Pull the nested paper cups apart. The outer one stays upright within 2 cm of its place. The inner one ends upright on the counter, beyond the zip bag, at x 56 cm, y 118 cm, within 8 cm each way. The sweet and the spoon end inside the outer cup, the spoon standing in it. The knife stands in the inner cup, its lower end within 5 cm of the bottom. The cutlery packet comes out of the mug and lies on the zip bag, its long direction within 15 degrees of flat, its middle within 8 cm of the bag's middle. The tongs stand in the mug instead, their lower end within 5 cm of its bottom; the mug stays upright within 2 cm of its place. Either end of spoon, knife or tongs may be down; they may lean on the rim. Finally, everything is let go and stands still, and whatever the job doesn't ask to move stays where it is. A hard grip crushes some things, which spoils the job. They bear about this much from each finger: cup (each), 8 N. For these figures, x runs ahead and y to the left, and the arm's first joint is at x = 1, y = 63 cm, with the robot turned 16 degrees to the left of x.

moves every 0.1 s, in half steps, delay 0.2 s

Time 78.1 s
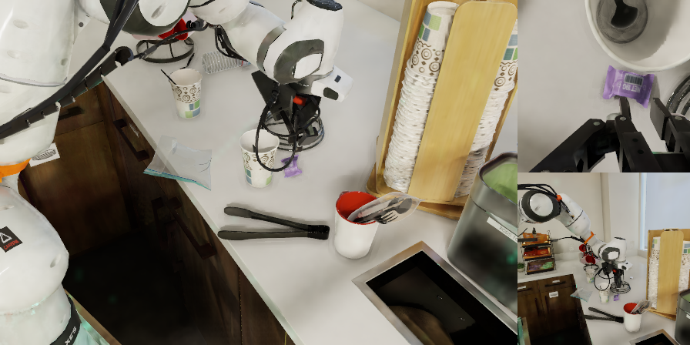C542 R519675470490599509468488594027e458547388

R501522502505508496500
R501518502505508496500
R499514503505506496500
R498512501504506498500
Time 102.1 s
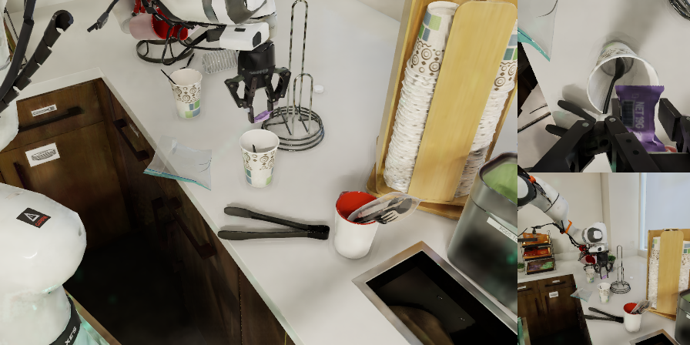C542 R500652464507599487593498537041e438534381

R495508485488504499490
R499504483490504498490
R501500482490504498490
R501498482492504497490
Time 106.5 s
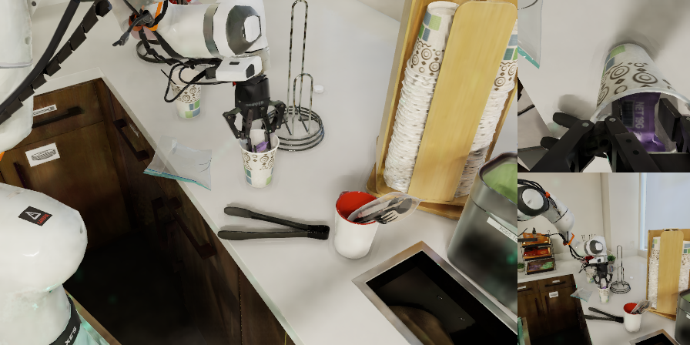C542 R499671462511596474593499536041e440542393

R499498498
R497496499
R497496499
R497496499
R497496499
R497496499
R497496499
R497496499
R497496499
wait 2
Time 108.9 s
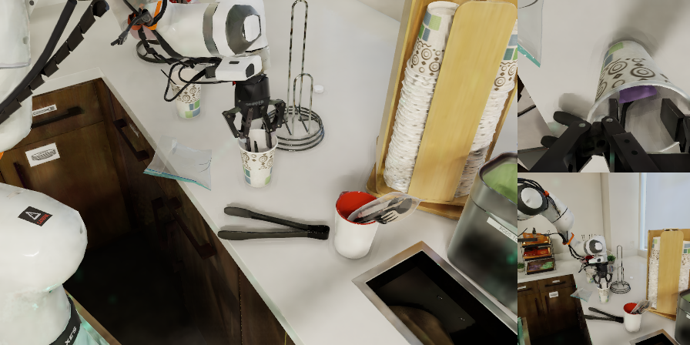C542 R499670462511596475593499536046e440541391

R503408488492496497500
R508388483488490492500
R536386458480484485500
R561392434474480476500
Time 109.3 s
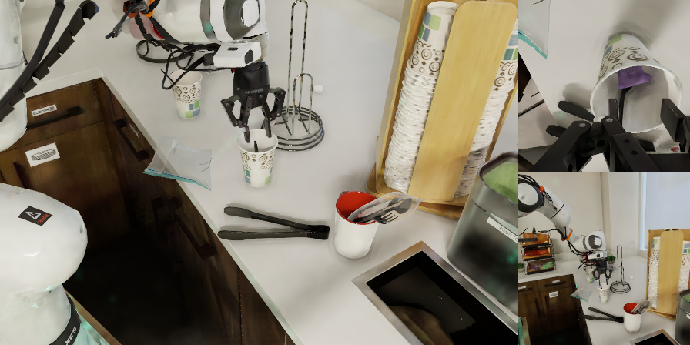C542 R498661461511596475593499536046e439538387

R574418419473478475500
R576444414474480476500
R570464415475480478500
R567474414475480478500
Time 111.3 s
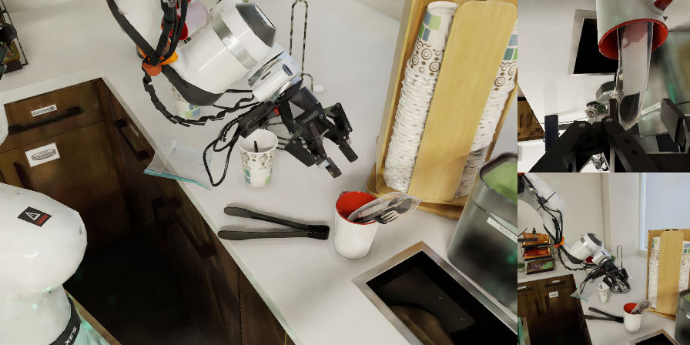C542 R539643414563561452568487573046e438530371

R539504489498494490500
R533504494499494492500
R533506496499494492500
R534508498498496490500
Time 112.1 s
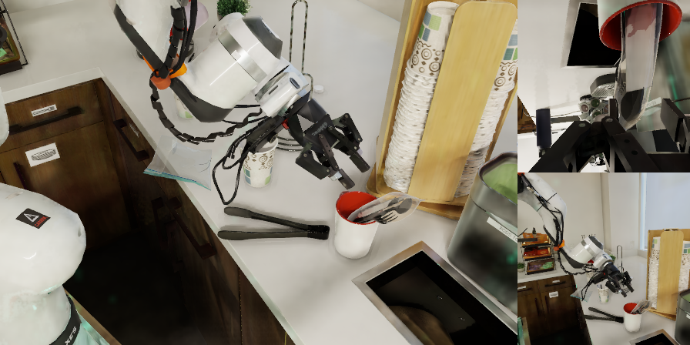C542 R544645409567558453565487575046e439530371

R528504503499498494500
R525502507499498494500
R523500507499498494500
R523500507499498494500
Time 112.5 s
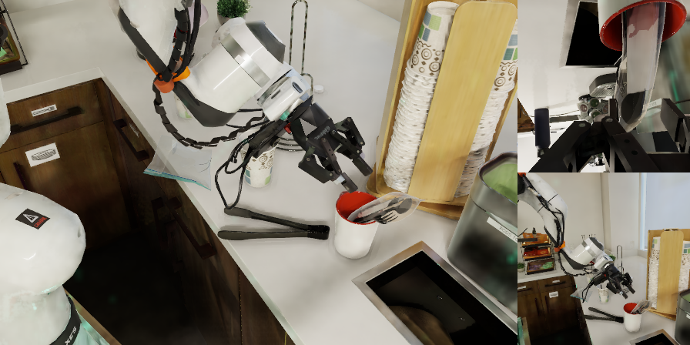C542 R545646408567557453564487576046e440531372

R523500507499498494500
R523500507
R518500507
R514500507
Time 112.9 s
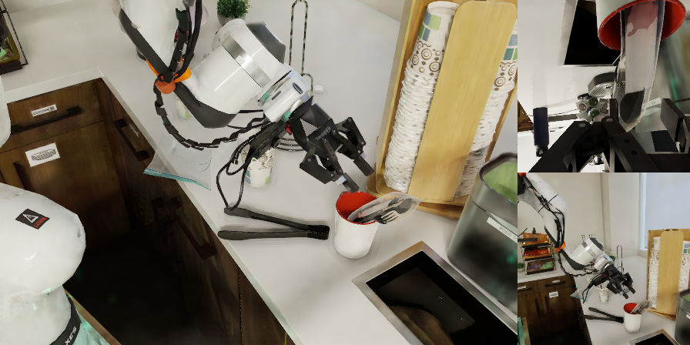C542 R546646408568556453564486576046e440531372

R507500506
R502500505
R499498503
hold
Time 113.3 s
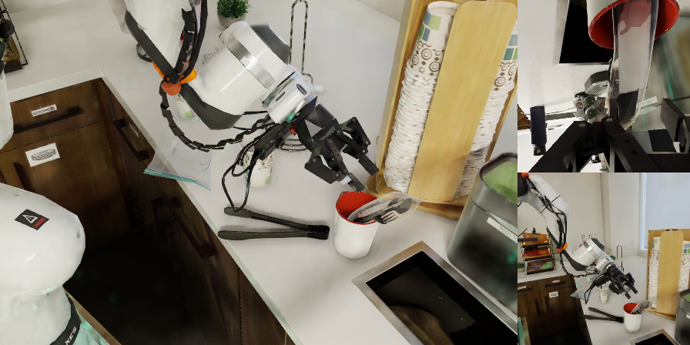C542 R548646409569555453563485576046e441532373

R497498499
R496498500
R496498500
R496498500
R497498499
R497498497
R497498497
R497498497
R497498497
R497498497
R497498497
R497498497
R504504489500500500529
R512512484500500500529
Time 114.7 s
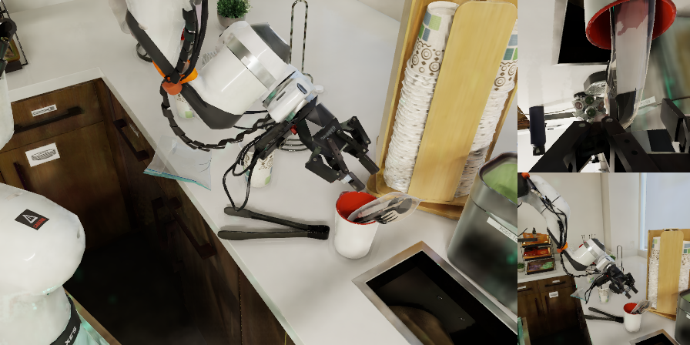C542 R548646409569555453563485576046e441532374

R522522475501500502527
R528530470501500502516
R536536469500498500507
R540538472
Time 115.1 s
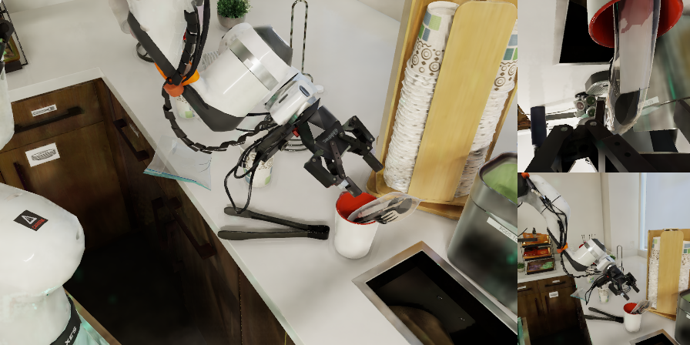C542 R550647407569555453564485576071e442532373

R533534481
R531534486
R529530492
R531526495
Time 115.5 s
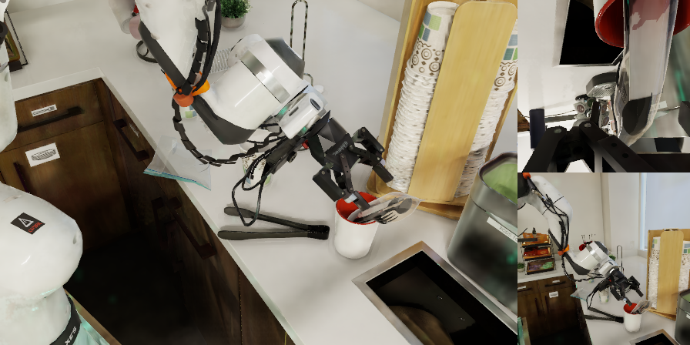C542 R553650402569556453563486576075e444533374

R528520499
R530518500
R530518500
R530518500
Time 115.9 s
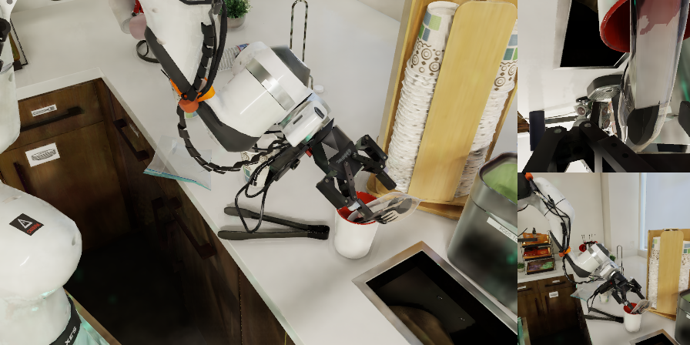C542 R555652401568556453563486576075e445534375

R530520498
R530520498
R527516501
R523514503
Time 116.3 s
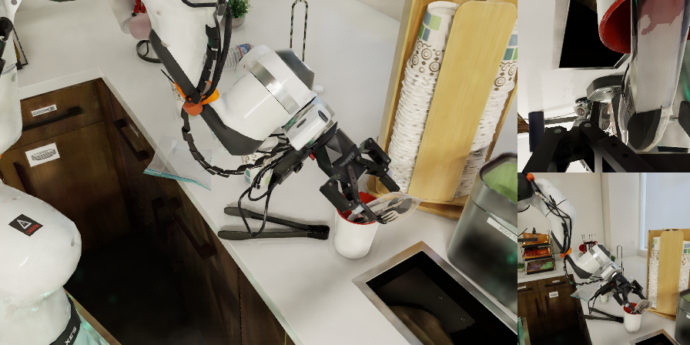C542 R556653400568556453563486576075e446534376

R522510506
R520510506
R520510506
R519510505
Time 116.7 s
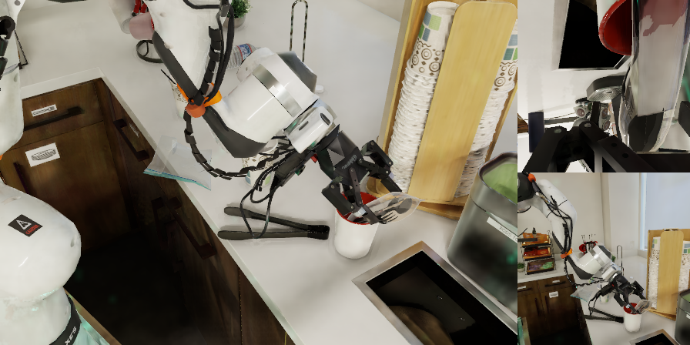C542 R557654399568556453563486576075e447535376

R517510504
R512506503
R506504504
R502500504
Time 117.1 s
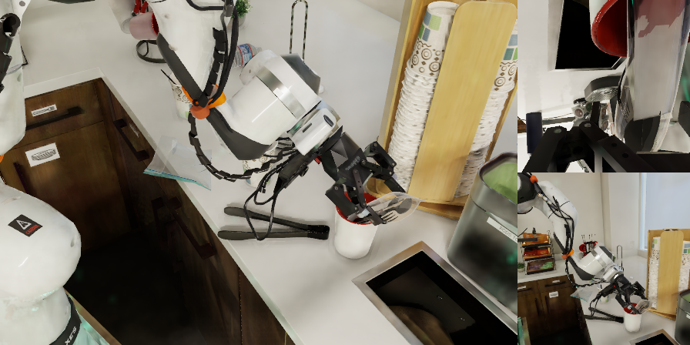C542 R559655399569556454563485576075e448536377

R497496503
R496496502
R496496500
R495496498
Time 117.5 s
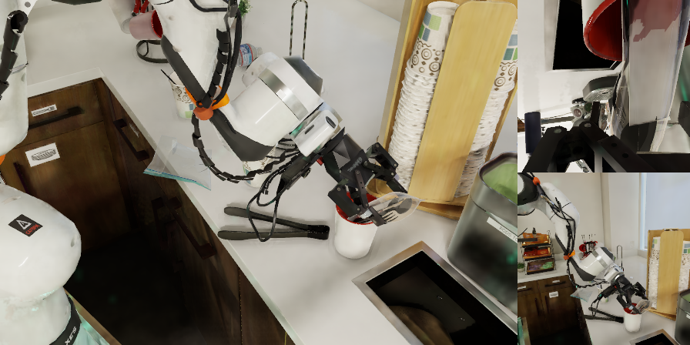C542 R560656400569555454563485577075e448537379

R497496497
R497498497
R497498497
R495498498
R495498498
R495498498
R495498498
R495498498
R495498498
R497498497
R497498497
hold
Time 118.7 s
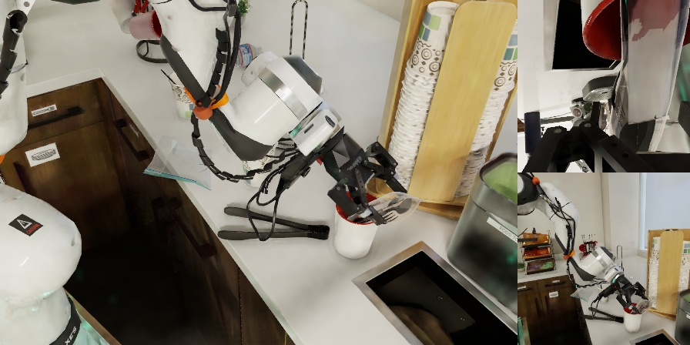C542 R560656400569555454563485577075e448536379

hold
hold
hold
hold
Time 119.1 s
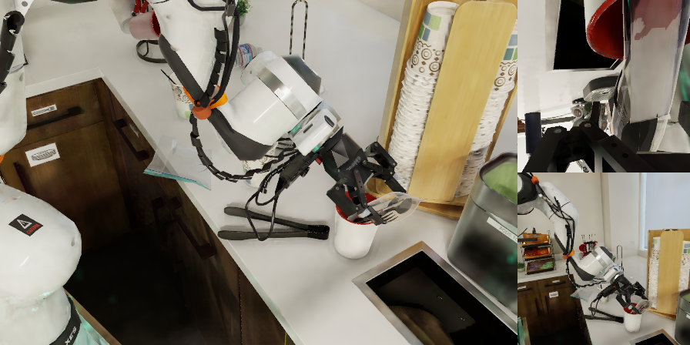C542 R559655400569555454563485576075e448536378

R500500500500500500460
R500500500500500500460
R500500500500500500460
R502500499500500500460
R500500500500500500460
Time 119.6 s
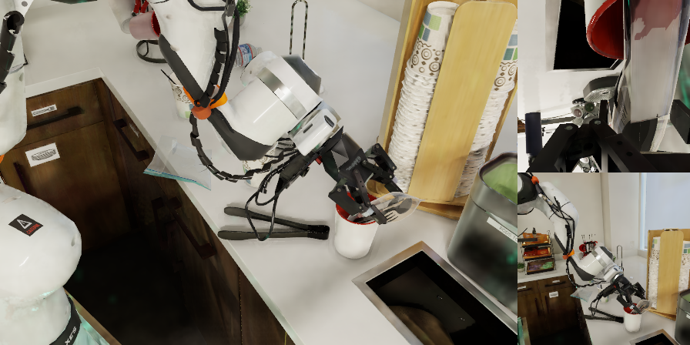C542 R559655400569555454563485576057e448536378

R500500500500500500460
R502494499500500500460
R503490497500500500460
R507478495
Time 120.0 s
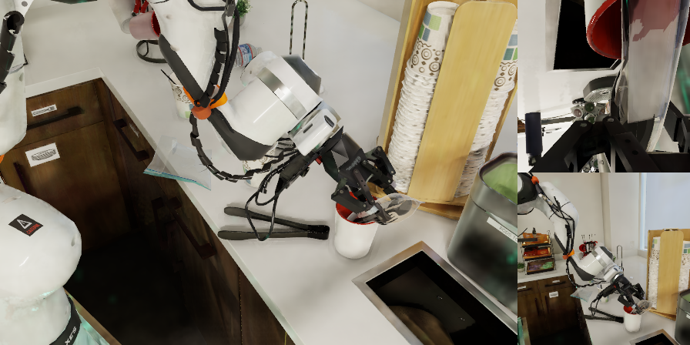C542 R559655400569555454563485576044e448536378

R507470490
R510456487
R511446484
R513436479
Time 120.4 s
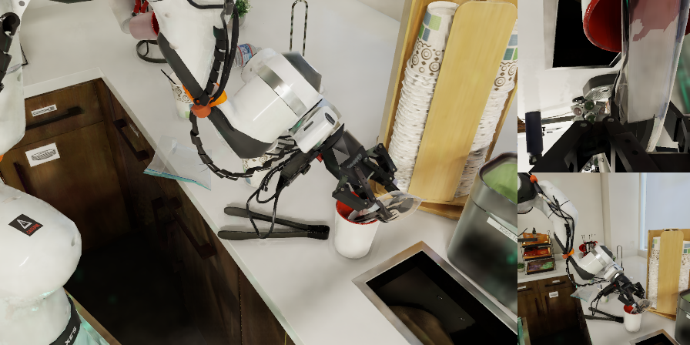C542 R560653400570555454563484576044e447535377

R512430477
R512420473
R511414471
R513402466501502508490
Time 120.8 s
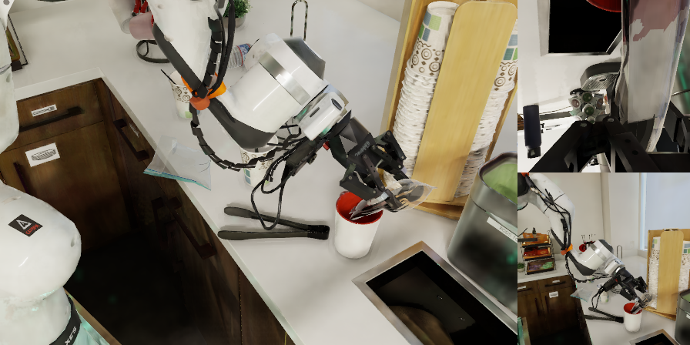C542 R562644398570554454563483576044e445532372

R514396463505504511490
R487410486508506514490
R462426512511508515490
R448448531509506516490
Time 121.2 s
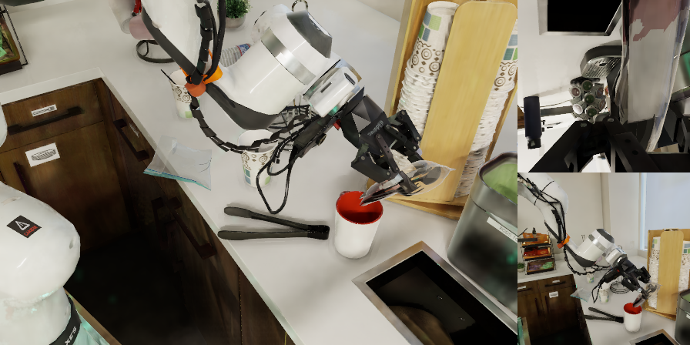C542 R565631394569556454564483575044e441529363

R432474549509506516490
R425494557509506516490
R419508560509508516490
R438510543506506513490
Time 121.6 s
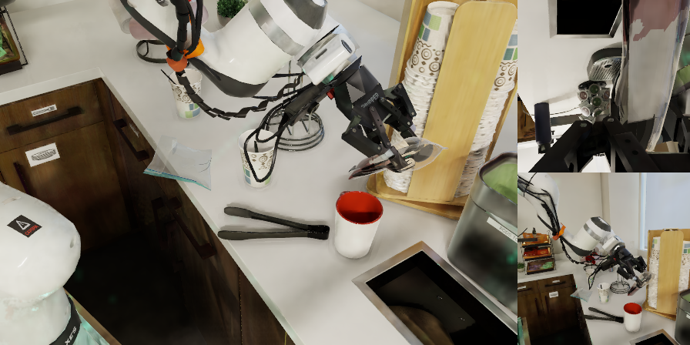C542 R558622398564563455567482572044e437526356

R437512541508506514490
R435516542511508515490
R426518550514508516490
R442512541509506511490
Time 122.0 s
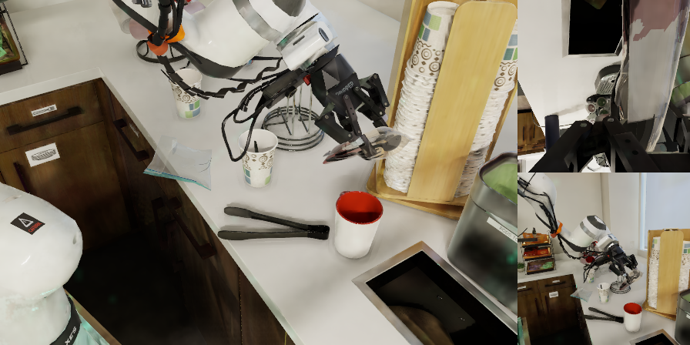C542 R548623405559568456571483569044e435526356

R438514543509508511490
R432520545512510512490
R424524551515512515490
R440518542512510512490
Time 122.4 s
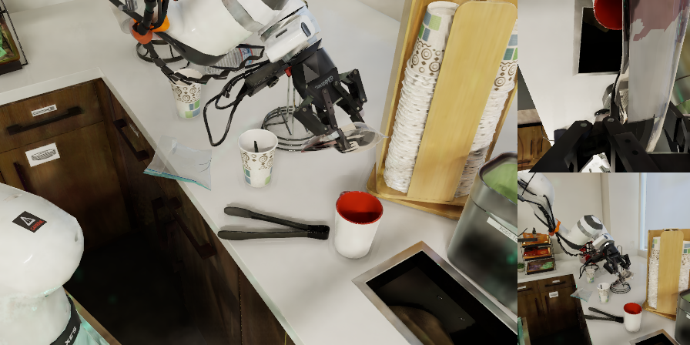C542 R539626412554573459573484566044e434525356

R439520544512510512490
R435522546514512511490
R427528554515512515490
R442522543511510510490
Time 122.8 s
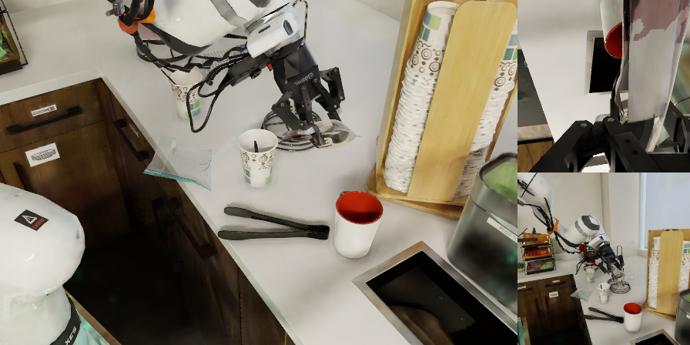C542 R530629418548579461576485563044e433525357

R441524544512510512490
R438528547512512512490
R427534554515514515490
R444528546512512512490
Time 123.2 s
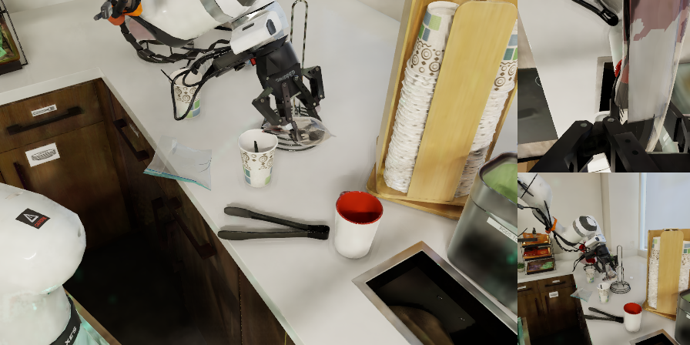C542 R521632424542584465579485559044e432525357

R443532549512512512490
R443538554512512512490
R434546559515512513490
R451540552513510510490
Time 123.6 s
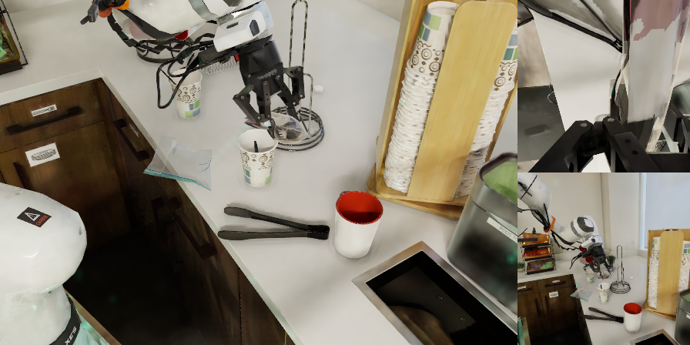C542 R511635430535588468583487555044e431525358

R449544557514510511490
R446546561516512512490
R438552567517512514490
R452542556514510511490
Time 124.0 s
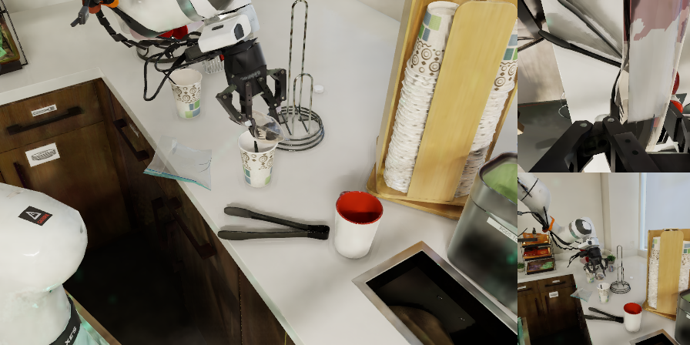C542 R502639436529591471585489551044e431526360

R451546558514510511490
R449550562516512511490
R438556569516512512490
R452548556513510510490
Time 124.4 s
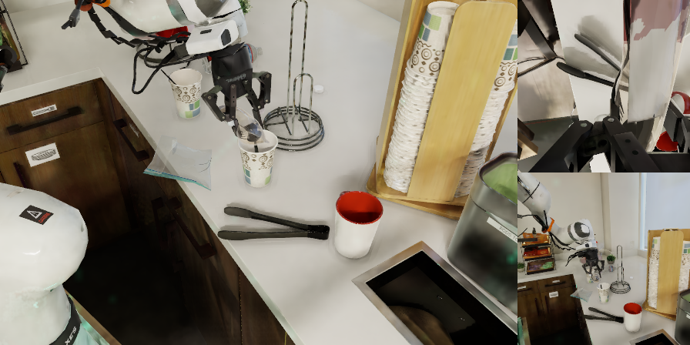C542 R494644442523594475588491547044e431526363

R451550557514510511490
R450554559514512511490
R441560565516514512490
R456550554513512510490
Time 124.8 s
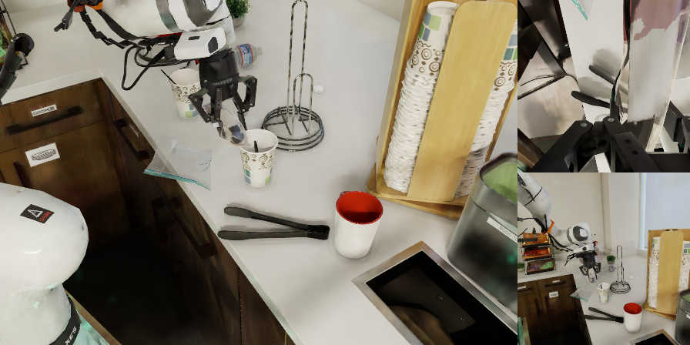C542 R485649448518596480589493544044e431527366

R454556555513510510490
R453562558514512511490
R456560554513512510490
R454568555513512510490
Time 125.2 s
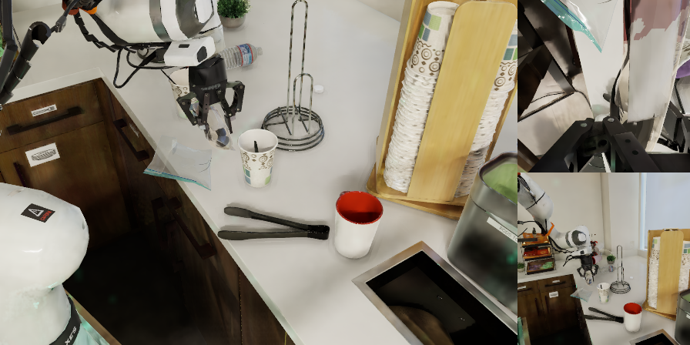C542 R477655454512598484591495541044e431528370

R454572555513510510490
R466558546510510509490
R472558541510510507490
R479556537510510507490
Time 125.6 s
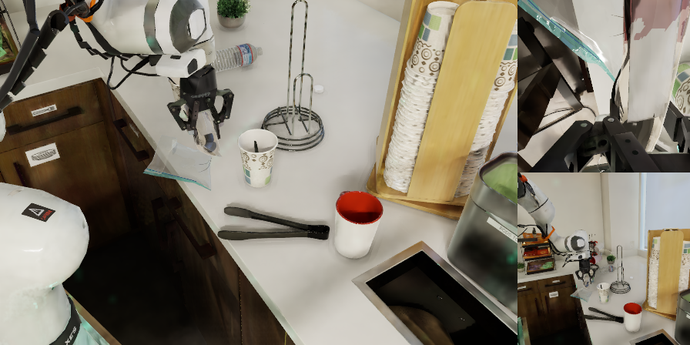C542 R470663459507599489592497538044e431530375

R483548536509508505490
R488548532507508506490
R489546529507508506490
R492542527507508506490
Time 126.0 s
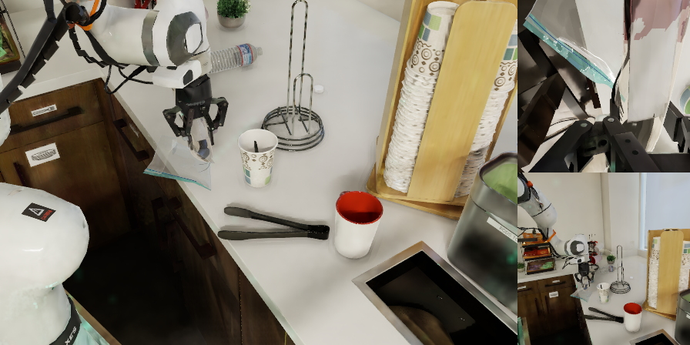C542 R467669462505599491593499536044e432532379

R495534524506508504490
R499532522506506504490
R499530522506506504490
R499532522506506504490
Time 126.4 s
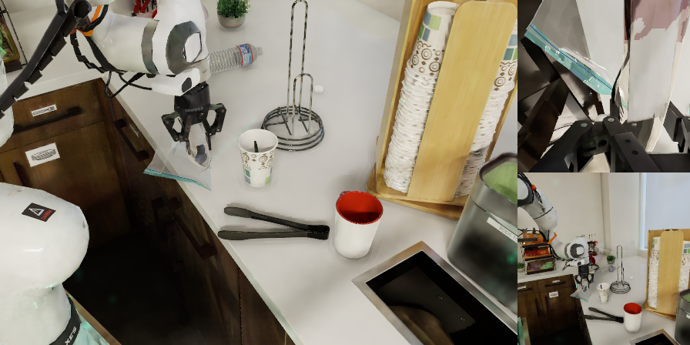C542 R465673463503600492594500535044e432533381

R500528520505504502490
R502528519505504502490
R504528518505504502490
R503524516505504502490
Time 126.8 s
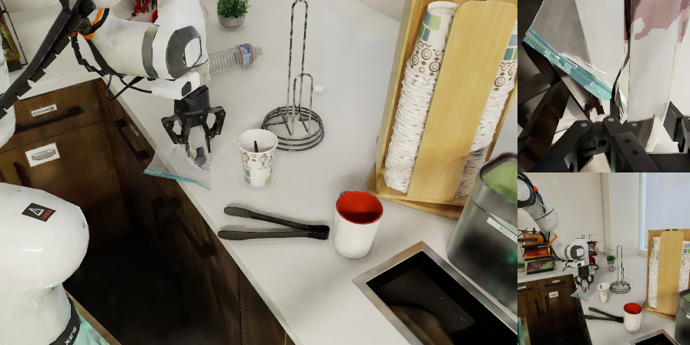C542 R464675464503600493594500534044e432534383

R503522516505504502490
R503518516505504502490
R503516516505504502490
R503514516505504502490
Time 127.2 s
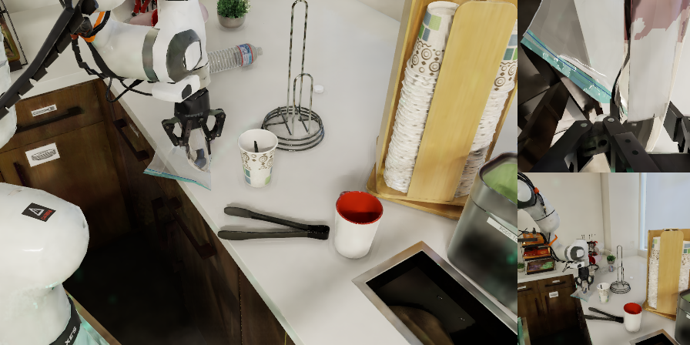C542 R464677464503600493594500534044e433535384

R503514516503504503490
R503514512
R504512509
R504506509
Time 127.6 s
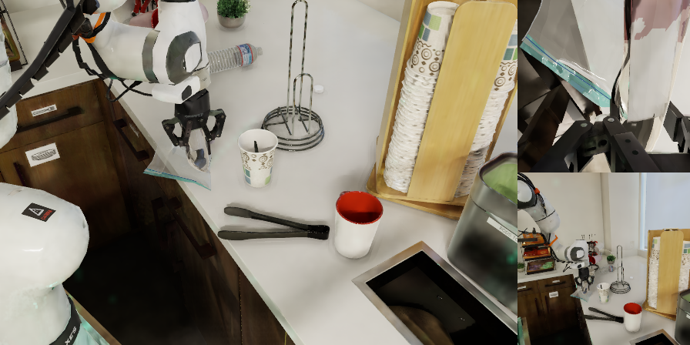C542 R464677465502600495594500533044e433535384

R504500509
R503498507
R502496504
hold
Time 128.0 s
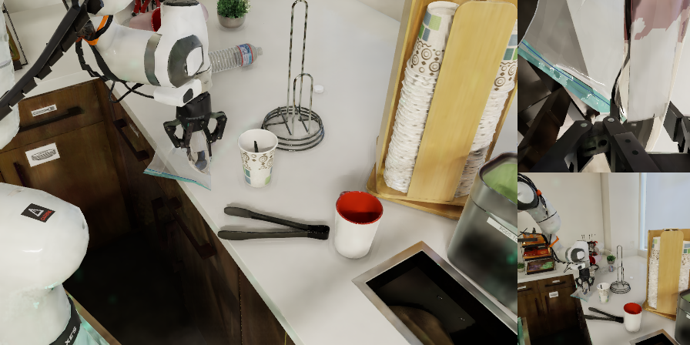C542 R465679466502600495595500532044e433536386

R498498496
R498500496
R498500495
R498500495
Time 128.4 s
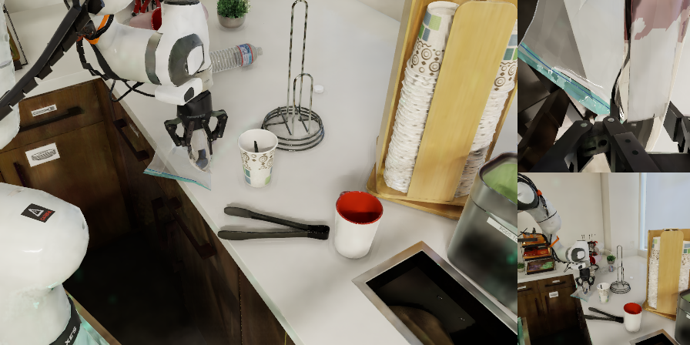C542 R465679467502600495594500533043e433536386

R498500496
R498498496
R498498496
hold
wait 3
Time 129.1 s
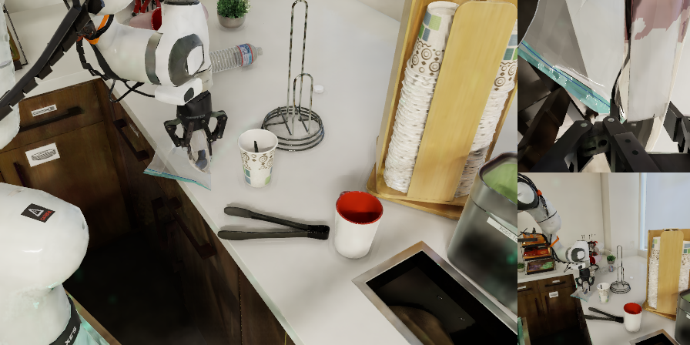C542 R465679466501600495594500533043e433536386

R500502500
R500508500
R500514500
R500520500
R500520500
R501522502
R502524504
R503520507
R504522509
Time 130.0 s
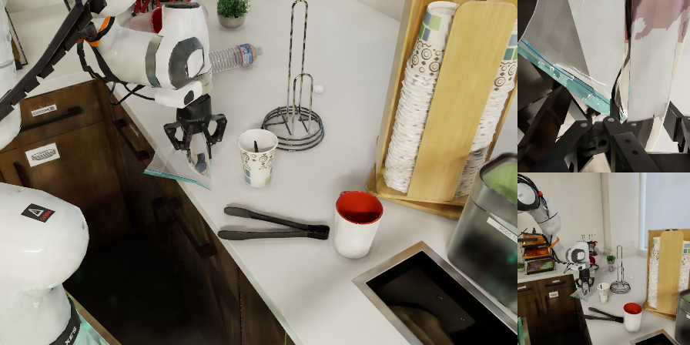C542 R464681465501600493594501533043e434537387

R505522511505502498490
R505522511505502498490
R505522511
R504522509
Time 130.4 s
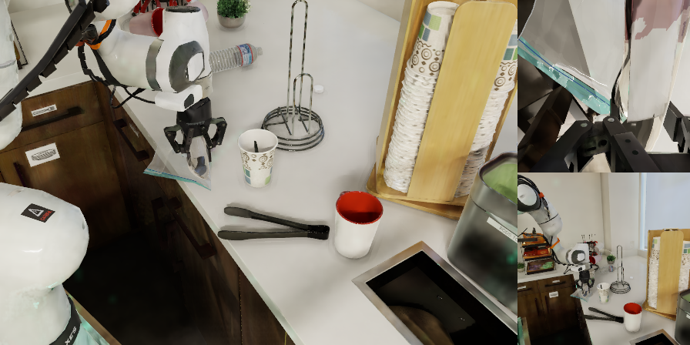C542 R464683465501600493595502533043e434537388

R505522511
R505518511
R505514511
R505510511
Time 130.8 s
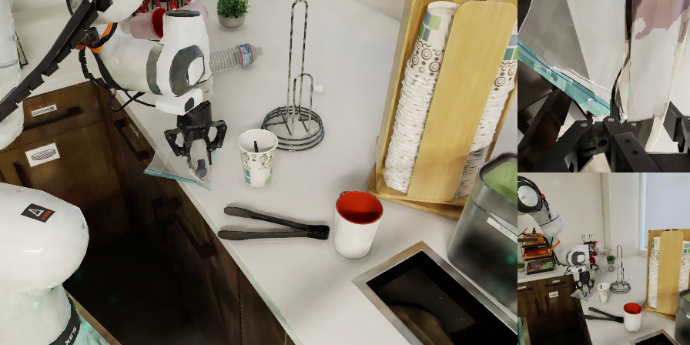C542 R464685465501600493595501533043e434538389

R505508511
R504506509
R502504505
hold
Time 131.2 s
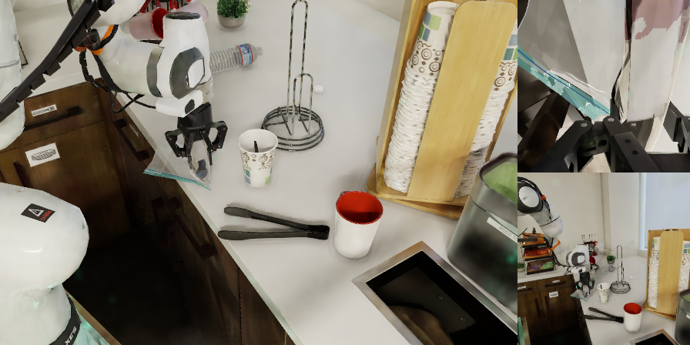C542 R465686466501600494595501533043e434539390

hold
hold
hold
hold
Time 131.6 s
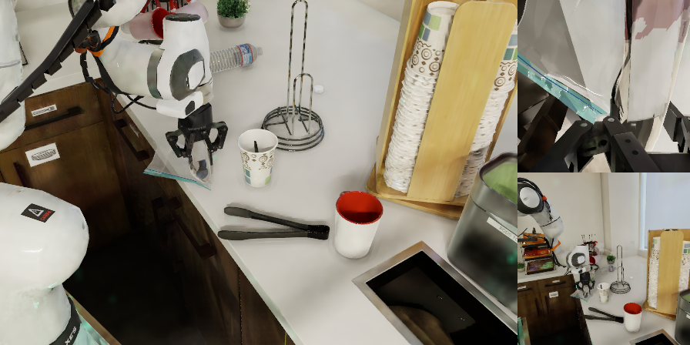C542 R465686466502600495595500532043e435539390

hold
hold
R499500498500498500522
R499500498500498500522
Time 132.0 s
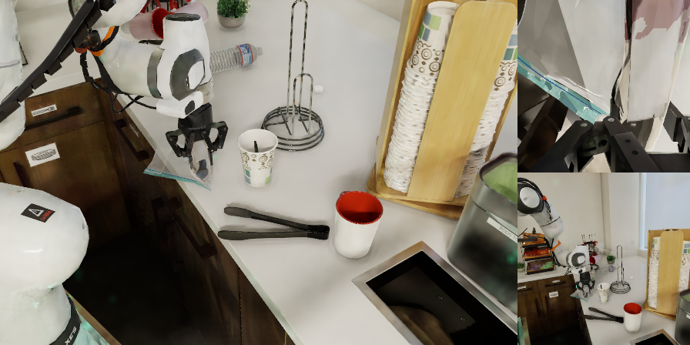C542 R465686466502600495595500532043e435539390

R499498498500498500522
R499498498500498500515
R499490498500498500505
R499482498
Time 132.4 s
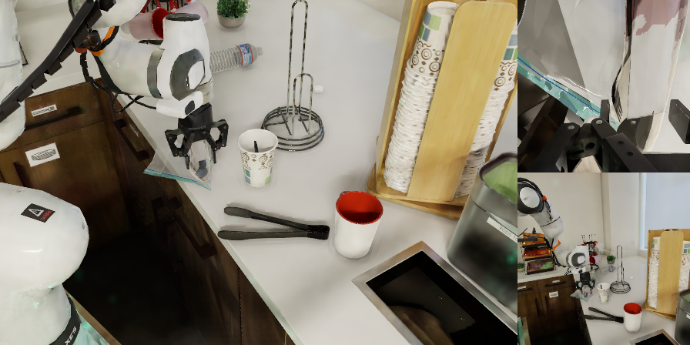C542 R465686466502600495595500532063e435539390

R499458498
R499432498
R505422481492484497500
R510418463484470494500
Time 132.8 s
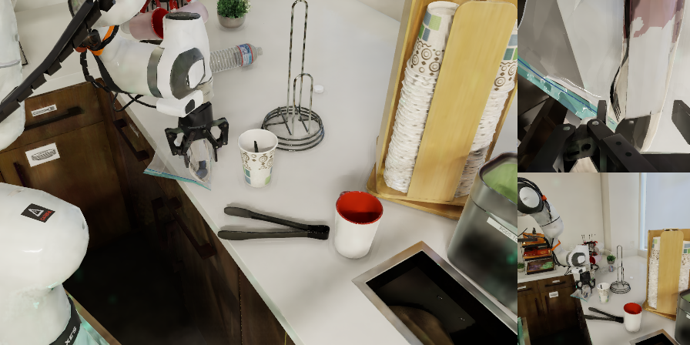C542 R465685467502600496595500532065e434539389

R518436446479456492500
R524454435475450489500
R527474431474448490500
R527486427474446490500
